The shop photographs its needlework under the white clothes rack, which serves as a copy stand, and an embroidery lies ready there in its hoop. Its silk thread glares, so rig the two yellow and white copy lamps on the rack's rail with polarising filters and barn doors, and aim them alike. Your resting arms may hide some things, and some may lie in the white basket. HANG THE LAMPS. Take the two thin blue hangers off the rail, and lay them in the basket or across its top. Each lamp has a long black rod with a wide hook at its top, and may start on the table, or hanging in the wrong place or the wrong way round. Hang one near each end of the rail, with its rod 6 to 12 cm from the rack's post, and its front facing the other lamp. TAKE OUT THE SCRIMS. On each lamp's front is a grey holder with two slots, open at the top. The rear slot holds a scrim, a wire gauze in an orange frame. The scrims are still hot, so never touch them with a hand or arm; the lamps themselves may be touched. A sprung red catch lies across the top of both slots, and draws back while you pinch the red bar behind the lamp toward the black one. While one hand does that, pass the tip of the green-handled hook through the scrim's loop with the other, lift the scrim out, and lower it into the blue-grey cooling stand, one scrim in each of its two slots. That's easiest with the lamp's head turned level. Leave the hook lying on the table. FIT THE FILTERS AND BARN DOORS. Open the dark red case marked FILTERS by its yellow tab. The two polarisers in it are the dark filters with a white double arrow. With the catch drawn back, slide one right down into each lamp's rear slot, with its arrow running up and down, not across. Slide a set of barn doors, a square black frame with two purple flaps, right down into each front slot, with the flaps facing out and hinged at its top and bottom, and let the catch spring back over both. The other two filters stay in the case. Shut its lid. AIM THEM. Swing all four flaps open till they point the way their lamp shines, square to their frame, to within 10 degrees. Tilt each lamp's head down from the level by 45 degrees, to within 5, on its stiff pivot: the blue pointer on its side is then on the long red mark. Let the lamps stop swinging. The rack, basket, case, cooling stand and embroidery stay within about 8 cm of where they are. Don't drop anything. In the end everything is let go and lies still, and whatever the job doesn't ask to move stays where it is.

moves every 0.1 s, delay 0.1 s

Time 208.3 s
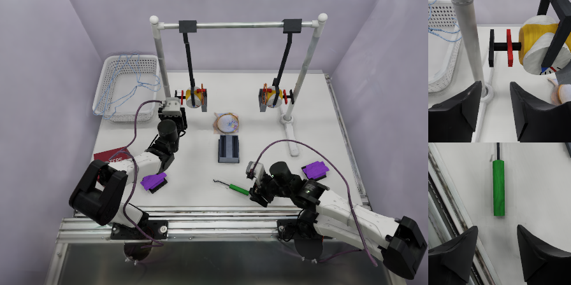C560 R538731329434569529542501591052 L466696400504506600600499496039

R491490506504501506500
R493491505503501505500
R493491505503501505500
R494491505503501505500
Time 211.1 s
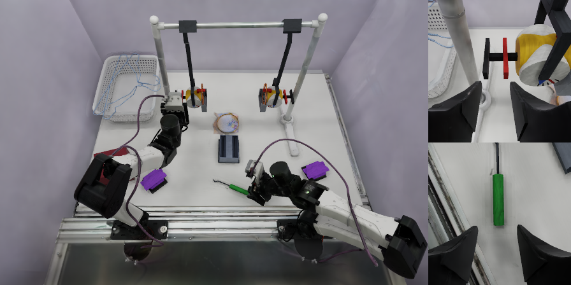C560 R535728330430564532542501591052 L468695405504507600600499496039

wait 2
L500500505
L500500508
L500499511
L500498511
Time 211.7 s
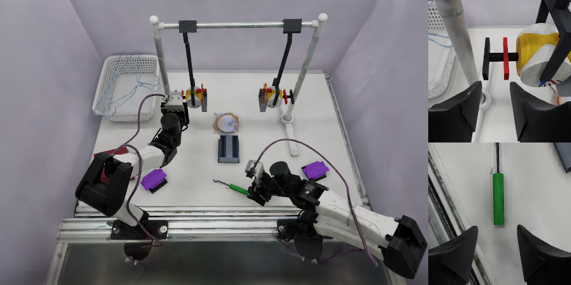C560 R535728330430564532542501591052 L468696407503508600600500497039

L501497510
L501497509
L501498509
L501498507
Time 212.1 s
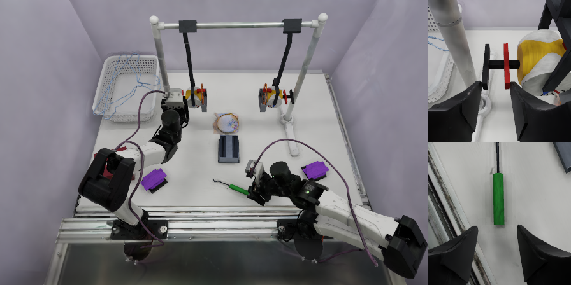C560 R535728330430564532542501591052 L468696410503508600600500497039

L501498504
L501498502
L501498501
L500498501
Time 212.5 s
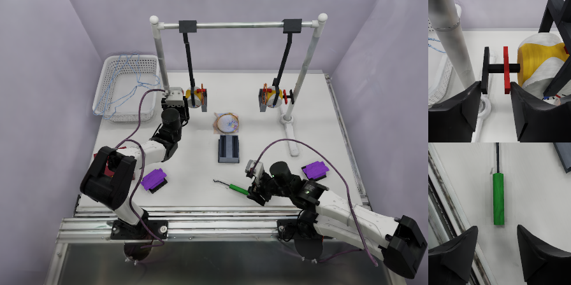C560 R535728330430564532542501591052 L468696411504508600600499496039

L500498501
hold
L500498500501500500461
L500499500501500500461
L500499500501500500474
L501499500501500500484
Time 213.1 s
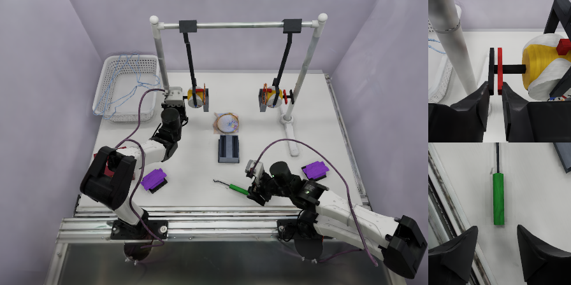C560 R535728330430564532542501591052 L468696411504507600600499497017

L501499500501500500484
L501499500501500500484
hold
hold
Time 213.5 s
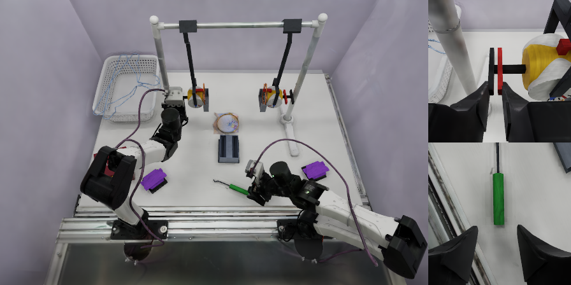C560 R535728330430564532542501591052 L468696411504507600600499497017

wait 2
R496505502
R493511504
R489517507
R488520508
